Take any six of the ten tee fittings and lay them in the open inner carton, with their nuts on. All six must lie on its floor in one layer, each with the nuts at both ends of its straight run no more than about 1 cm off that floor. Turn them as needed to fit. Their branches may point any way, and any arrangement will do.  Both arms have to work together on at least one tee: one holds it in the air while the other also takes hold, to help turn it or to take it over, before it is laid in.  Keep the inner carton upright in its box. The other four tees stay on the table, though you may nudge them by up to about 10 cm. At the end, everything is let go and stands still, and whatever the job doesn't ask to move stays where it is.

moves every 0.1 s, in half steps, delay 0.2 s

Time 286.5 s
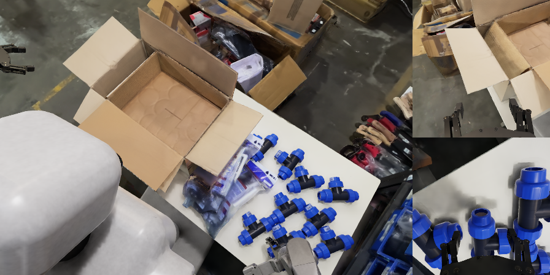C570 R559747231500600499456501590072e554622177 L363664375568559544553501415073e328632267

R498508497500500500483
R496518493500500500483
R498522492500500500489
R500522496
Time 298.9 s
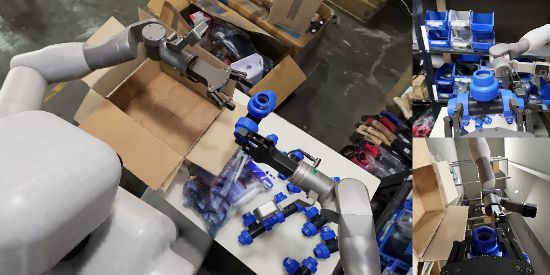C570 R518641303419500559505400508037e561617189 L522632322581500441442490419073e389639346

R485502506 L512500493
R487502505 L512502493
R486502508 L514502492
R486502508 L511502491
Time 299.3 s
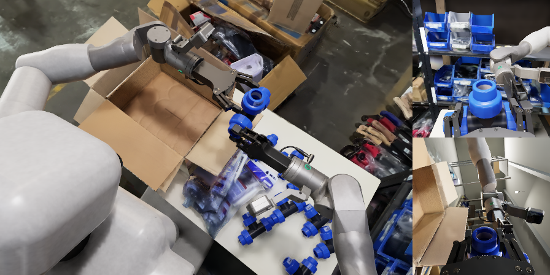C570 R514641306419500559505400508037e562618191 L525631320581499441441490420073e392640346

R492502502 L505502497499500503460
L503502501501500502460
L500500500500500500460
L500500500500500500460
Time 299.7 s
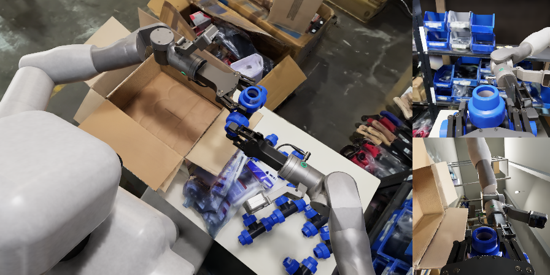C570 R513641307419500559505400508037e562618192 L526631319581499441441489420058e393640346

L500500500500500500460
L500500500500500500460
hold
hold
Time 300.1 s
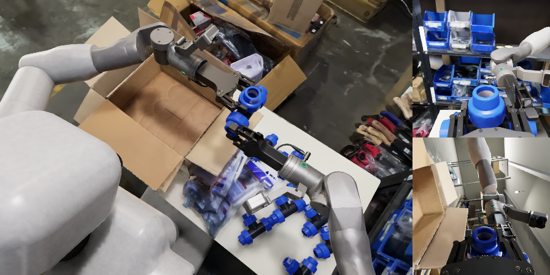C570 R513641307419500559505400508037e562618192 L526631319581499441441489420055e393640346

hold
hold
R498502501500500500536
R498500501500500500536
R500500500500500500531
R503500501500500500512
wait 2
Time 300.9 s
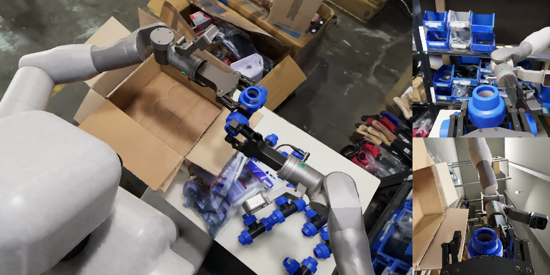C570 R512641307419501559505400508071e562618192 L526631319581499441441489420055e393640346

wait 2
R507494496 L494494506
R515488489 L485488511
R521484488 L482484513
R521484488 L482482513
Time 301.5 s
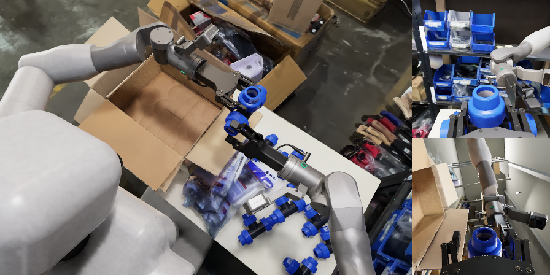C570 R513641306419500558506400508072e562618192 L526631319581500441442489420055e393640346

R521484488 L482482513
R521486488 L480480514
R515492494 L488486507
R506496499 L496494500
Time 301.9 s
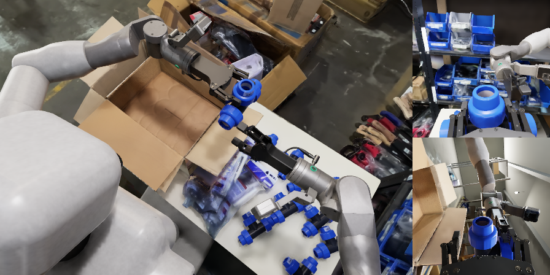C570 R517637303419500558506400508072e561617189 L522628323581500441442489420055e390638346

L499498498
L499498498
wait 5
L496510500506500503490e496492500
L482544508523502512490e486472503
L460588523542506525490e473448506
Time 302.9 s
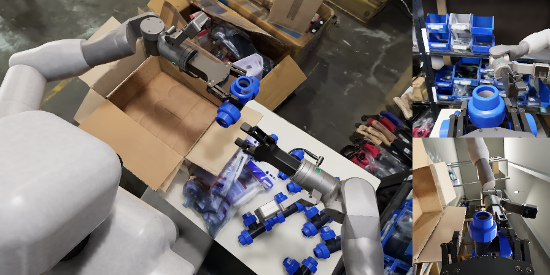C570 R518637303419500559505400508072e561617188 L521627323581500441442489420055e388637346

L435616551555506536490e462428506
L409626582559504542490e453420499
L388616603555500544490e448422493
L382596609547496542490e449432488
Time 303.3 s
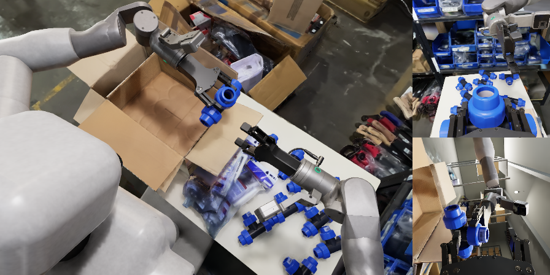C570 R518637303419500559505400508072e561617188 L511647329575534443438503421055e383627347

L394568593534494536490e459448484
L429538561520496523490e473468490
L469514527508498509490e490488494
L493502508
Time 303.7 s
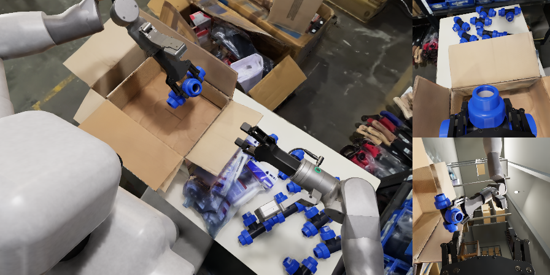C570 R518637303419500559505400508072e561617188 L489665348561568459437509423055e374615345

hold
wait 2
L493528511505498509490e506498503
L473590534513496532490e528490509
L439654562527494559490e553480516
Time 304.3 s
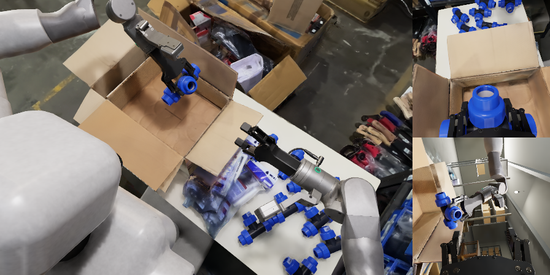C570 R518637303419500559505400508072e561617188 L486667350559571461437509422055e374613345

L399678594538492575490e569474516
L374654614545492575490e571470512
L376604614544494565490e561472506
L416552583531496542490e543482503
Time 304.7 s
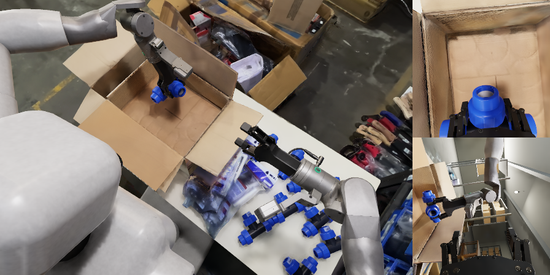C570 R518637303419500559505400508072e561617188 L471696366525595482439501421055e383610347

L465516536513498518490e519492501
L492502509
hold
hold
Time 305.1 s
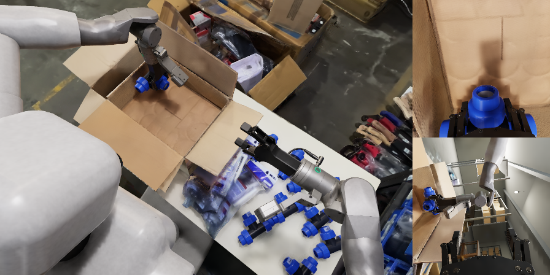C570 R518637303419500559505400508072e561617188 L457706379500600499441500419055e391606348

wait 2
R505520504495504496500e500500500
R520578511484510484500e502502503
R543654515470516471500e505506509
R567726505453522458500e507512517
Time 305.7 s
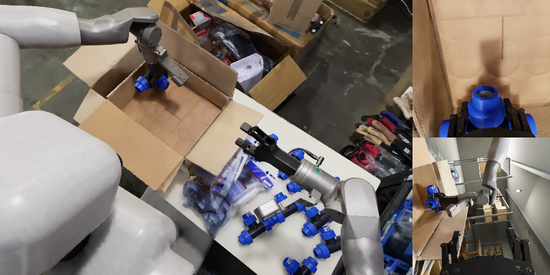C570 R519640304420505560502401511072e561617188 L457706379500600499441500419055e391606348

R591770478441524449500e508514518
R609788438434524445500e508518518
R622784396431522443500e506520519
R625758360429518444500e505520518
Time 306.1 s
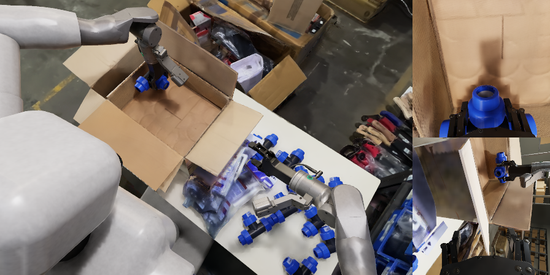C570 R536687302440551562474415545072e562619191 L457706379500600500441500419055e391606348

R619714342434516448500e504520516
R605662346444512454500e502518512
R578612370455508466500e502516508
R543562418473504481500e501512506
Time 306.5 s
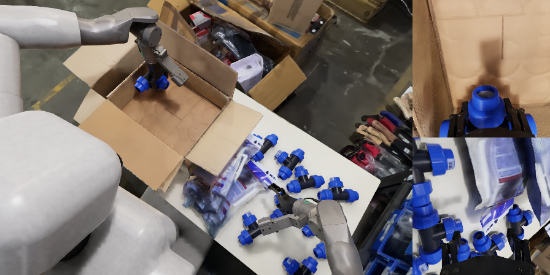C570 R562735275478592533456461581072e563622194 L457706379500600500441500419055e391606348

R512526465489500493500e501506502
R501508490
R498504497
hold
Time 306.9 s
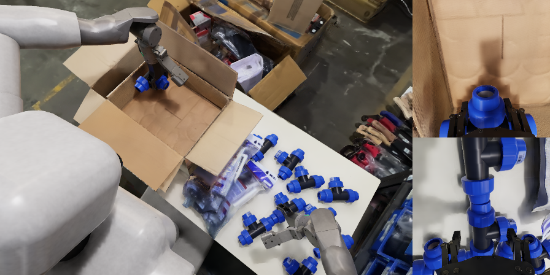C570 R571746261491598517455480587072e563624195 L457706379500600500441500419055e391606348

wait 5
R498508501 L498508504
R498514501 L492516507
R499518498500502500500 L492524507
R499520498 L493526504500502500490
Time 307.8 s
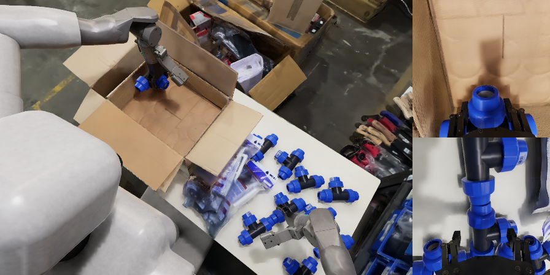C570 R571747261491598517454480587072e563625195 L456706380500600500441500419055e391607348

R497520499 L497526502
R497520499 L497526499
R499520498 L497526499
R499520498 L499528498
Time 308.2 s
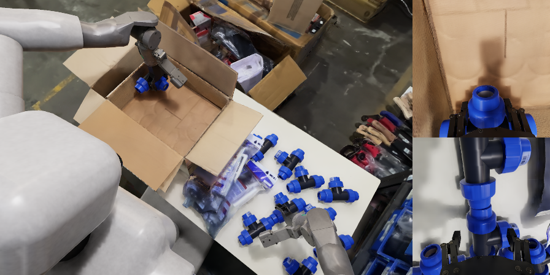C570 R570751262491598518455480587072e564627197 L455711381500600500440500420055e391609348

R497520499 L499528498e513508502
R497520499 L499528498
R497520499 L497526499
R497520499 L499526498
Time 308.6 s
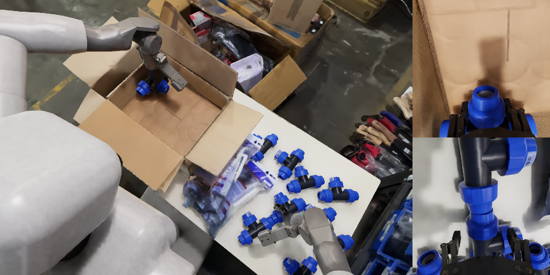C570 R570754262491598518455480587072e564629199 L455716381500600500440500420055e393611349

R497520499 L500526496
R497520499 L501526497
R499520498 L501522497
R499520498 L499518498
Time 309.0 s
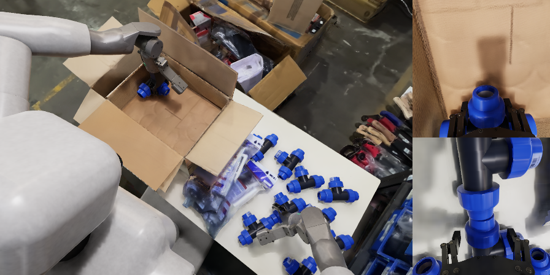C570 R570758263491598518455480587072e564631202 L455721381500600500440500420055e394613349

R499512498498502501460 L499510498500500500514
R498504497498502501460 L499504498500500500509
R500502496500500500460 L501502497500500500506
R501502497500500500460
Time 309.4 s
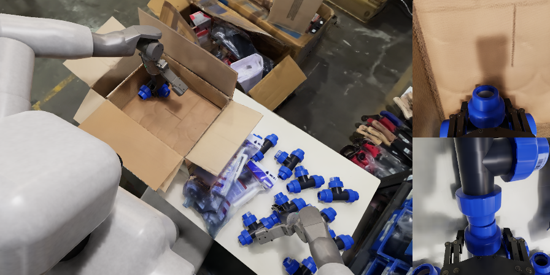C570 R569761263491598518455480587058e564633203 L455723381500600500440500420060e395614349

R500502496500500500460
R500502496500500500460
R501492497 L499492498
R501482497 L499484498
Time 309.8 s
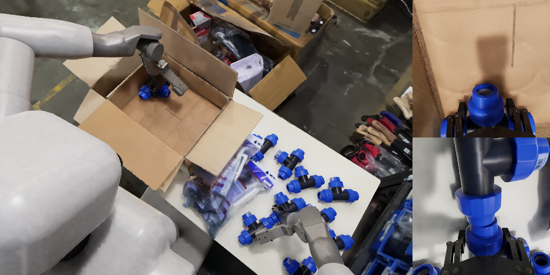C570 R569761263491598518455480587056e564632203 L455723381500600500440500420063e395614349

R502474499 L500476500
R502470503 L499476503
R504468507 L499476503
R505470509 L498474501
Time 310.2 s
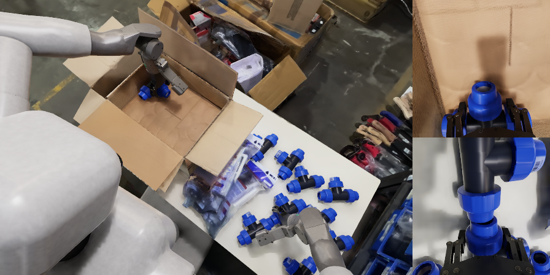C570 R569758262491598517455481587056e564631201 L455720381500600500440500420063e394613349

R505470509 L500474500
R502470508 L501476502
R502468508 L501476502500500500509
R502468508 L500474500500500500509
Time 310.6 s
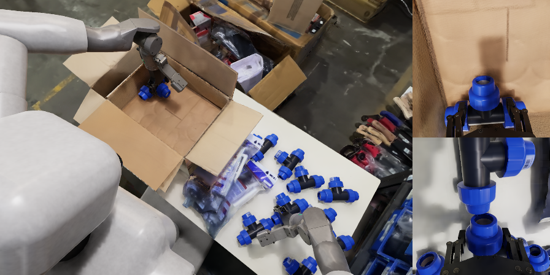C570 R569753262491598517455481587056e564628199 L455716381500600500440500420063e393610349

R503470510 L500474500500500500506
R503470510 L499474503
R503468510 L499476503
R504468507 L501476502
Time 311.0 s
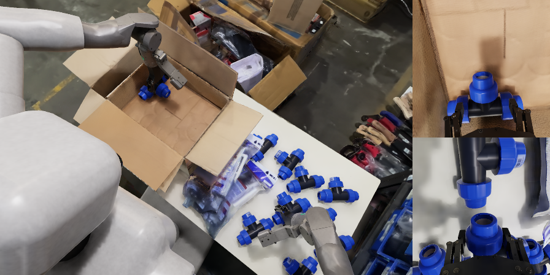C570 R569748262491598517455481587056e563625196 L455711381500600500440500420071e392608348

R502480508 L500484500
R502490508 L500492500
R502494508
R504494507
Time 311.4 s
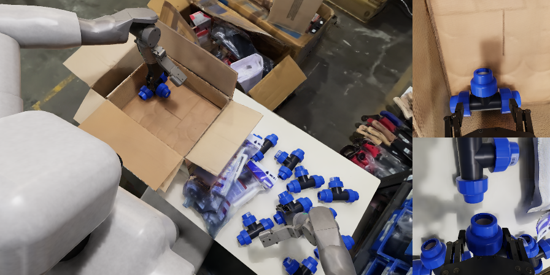C570 R569744262491598517455481587056e563624194 L455707381500600500440500420071e391606348

R504494507
R502496503
hold
hold
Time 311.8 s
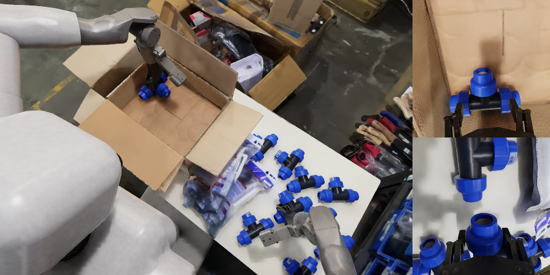C570 R569744262491598517455480587056e563624194 L455707381500600500440500420071e391606348

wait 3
R499498503e501500502
R499496505499504503490e501500502
R495494507500510504490e500500500
R496492514501514506490e500500500
R494488517502518508490e500500500
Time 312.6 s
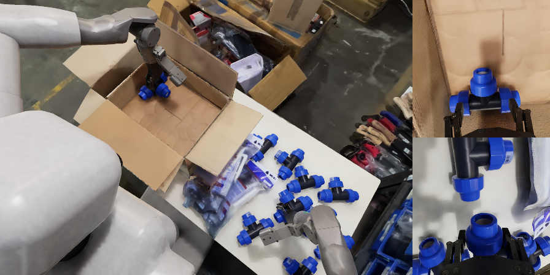C570 R569743263490598518458479588056e563623194 L455707381500600500440500420071e391606348

R494484522503522510490e499498498
R492478526503524514490e499498498
R490474527504528516490e499498498
R492470530503530517490e499496498
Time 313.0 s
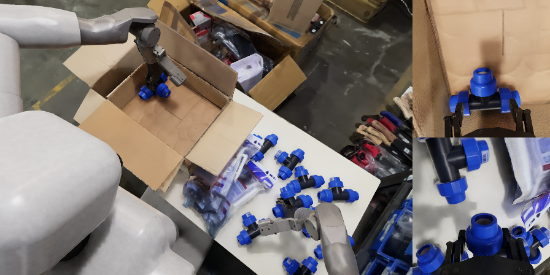C570 R567740268485596522472475593056e563623194 L455707381500600500440500420071e391606348

R487466533502530520490e499498498
R484458541504532523490e499498498
R482456540503534526490e499496498
R481452539504534528490e499496498
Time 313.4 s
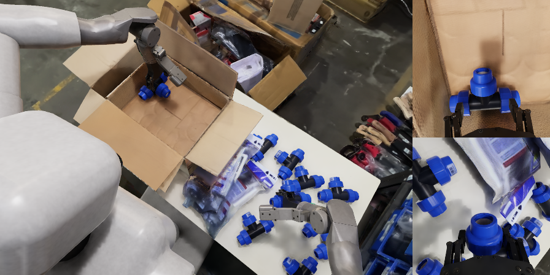C570 R563733275477593529498470595056e563623194 L455707381500600500440500420071e391606348

R479444544505532529490e498496497
R477438545504530532490e499498498
R474432547504530535490e499498498
R473428545503530537490e499498498
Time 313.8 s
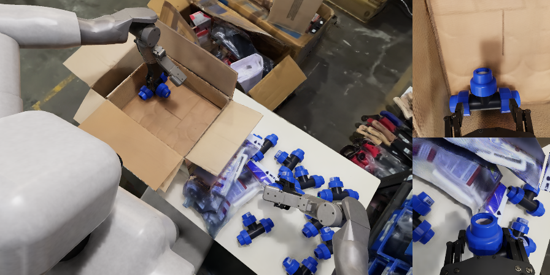C570 R558722283465585539528470591056e563622193 L455707381500600500440500420071e391606348

R473422545504526539490e499498498
R471416546505524541490e500498500
R475412544508522542490e499496498
R478406542508518542490e499496498
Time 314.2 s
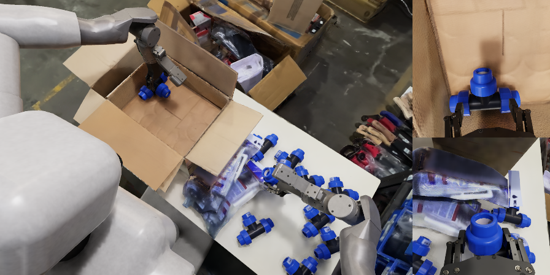C570 R551706293451571550554480582056e563621193 L455707381500600500440500420071e391606348

R481402539507516540490e499496498
R484398537510514538490e499496498
R486398531510510538490e499498498
R488400528510508538490e499498498
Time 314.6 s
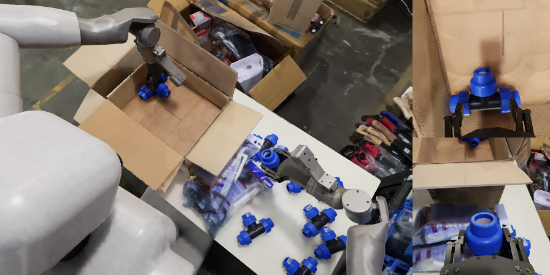C570 R546686302439551561568495573056e562621192 L455707381500600500440500420071e391606348

R493404525511508535490e499498498
R494412517509506532490e499498498
R496416514510504529490e499498498
R499426510509502525490e500500500
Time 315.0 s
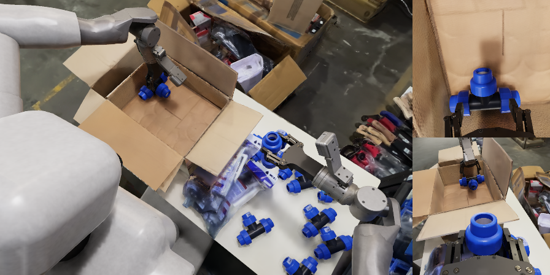C570 R544665308432528568573509568056e562620192 L455707381500600500440500420071e391606348

R501440506507500521490e500500500
R502452503505500518490e500500500
R499464503504500511490e500498500
R499478503504500507490e500498500
